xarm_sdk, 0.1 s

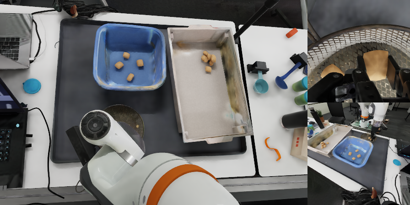R 366 252 28, 0 0 -100, 89 46 0, 28. Camera 299 200 855, 23 -16 -96, -3 -99 16
arm.set_servo_cartesian([365.6, 252.2, 27.6, 179.9, 0.3, 117.6])
arm.set_gripper_position(274)

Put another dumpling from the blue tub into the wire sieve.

arm.set_servo_cartesian([362.0, 249.8, 23.7, 179.9, 0.2, 117.5])
arm.set_gripper_position(271)
